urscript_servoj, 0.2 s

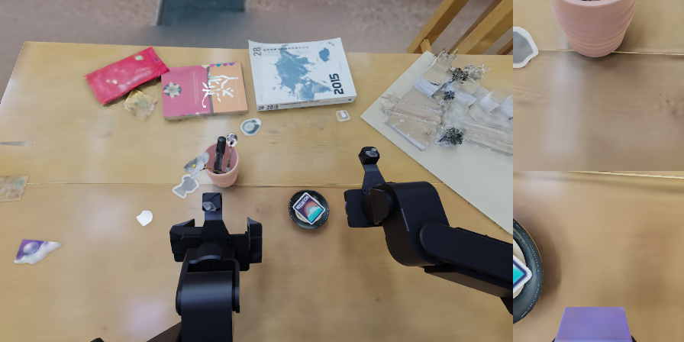R joints -47 28 77 -102 -54 -67 79, 407 -123 95, 15 1 -99, 4 -100 0, 27. L joints 19 -30 -57 118 11 61 -74, 380 152 130, 64 0 -77, 0 -100 0, 99. Camera 303 104 617, 35 -4 -94, -4 -100 3
servoj([-0.8254, 0.4882, 1.3368, -1.7827, -0.9370, -1.1743, 1.3865]) # right
rq_move(186) # right
servoj([0.3371, -0.5154, -0.9997, 2.0512, 0.1968, 1.0654, -1.2902]) # left
rq_move(4) # left

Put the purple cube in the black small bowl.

servoj([-0.9195, 0.3865, 1.4463, -1.7155, -1.0377, -1.1172, 1.3109]) # right
rq_move(255) # right
rq_move(0) # left
